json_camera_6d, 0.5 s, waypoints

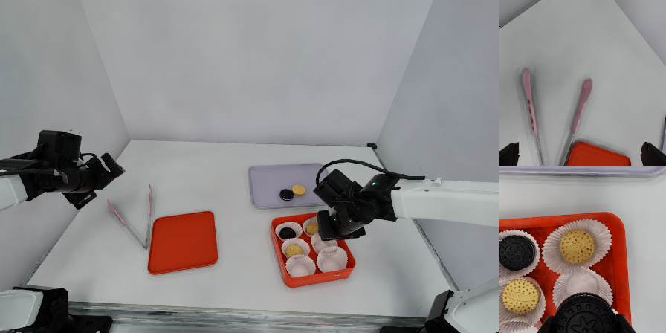R 214 172 665, -3 44 90, 100 -6 6, 46. L -390 42 678, 1 10 99, 75 -66 6, 96. Camera 655, 1 -76 -64
{"right": {"position": [0.214, 0.172, 0.665], "rotation": [-0.078, -0.895, 0.439, 0.996, -0.056, 0.063], "gripper": 0.046}, "left": {"position": [-0.390, 0.042, 0.678], "rotation": [-0.663, -0.744, 0.086, 0.749, -0.660, 0.058], "gripper": 0.096}}

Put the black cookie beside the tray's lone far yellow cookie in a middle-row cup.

{"right": {"position": [0.213, 0.200, 0.692], "rotation": [-0.082, -0.893, 0.443, 0.996, -0.059, 0.065], "gripper": 0.030}, "left": {"position": [-0.390, 0.042, 0.678], "rotation": [-0.662, -0.744, 0.085, 0.749, -0.660, 0.058], "gripper": 0.096}}
